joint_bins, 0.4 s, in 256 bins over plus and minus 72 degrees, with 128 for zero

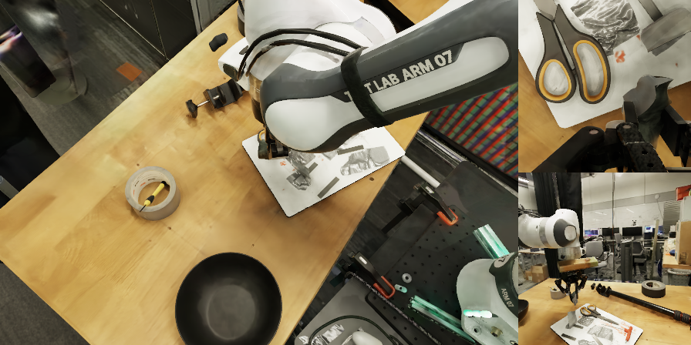R joints 32 3 -12 -137 4 139 -42, 463 167 97, -1 1 -100, -84 53 1, 18. Camera 220 401 656, 35 -29 -89, -64 -77 0

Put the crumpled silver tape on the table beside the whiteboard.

128 128 128 128 128 128 128 0
